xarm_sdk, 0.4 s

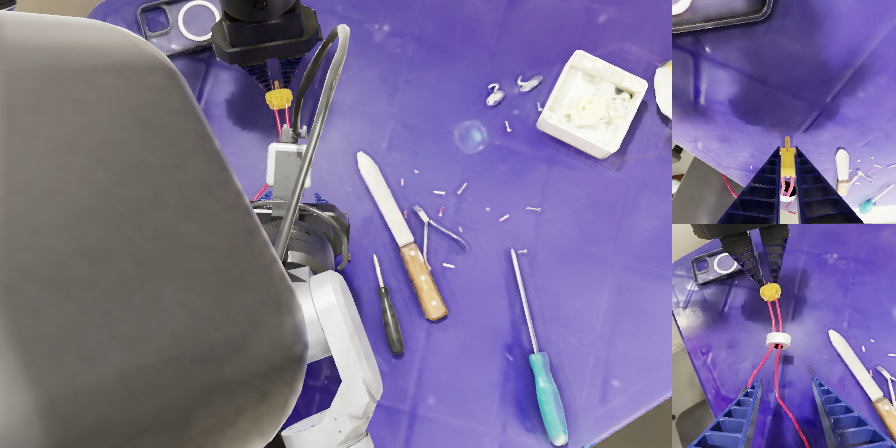R 193 91 123, 25 55 -80, 87 -50 -6, 51. L 244 236 65, -10 -29 -95, 95 -31 0, 14. Camera 154 -84 1028, 7 14 -99, 88 -47 0
right.set_servo_cartesian([192.9, 91.0, 123.1, -175.4, -36.9, 57.5])
right.set_gripper_position(420)
left.set_servo_cartesian([243.6, 235.7, 65.0, -179.9, 17.9, 72.0])
left.set_gripper_position(119)

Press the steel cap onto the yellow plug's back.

right.set_servo_cartesian([190.3, 107.8, 112.1, -175.4, -36.7, 57.4])
right.set_gripper_position(430)
left.set_servo_cartesian([243.3, 235.8, 64.9, -179.9, 17.9, 71.9])
left.set_gripper_position(0)
